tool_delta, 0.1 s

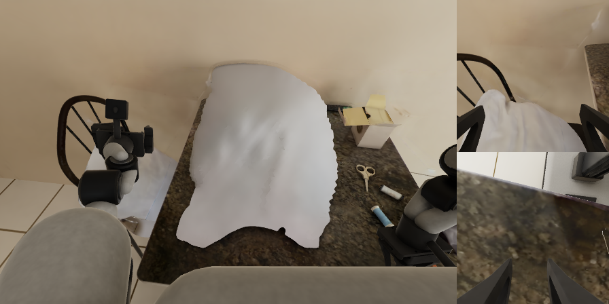R 357 508 156, 3 95 -31, -99 0 -11, 32. L -265 389 472, -12 23 96, 98 17 8, 89. Base. Camera 560, 0 71 70, 100 0 0

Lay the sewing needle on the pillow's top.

R501526498501498493499 L500500500 B500500500
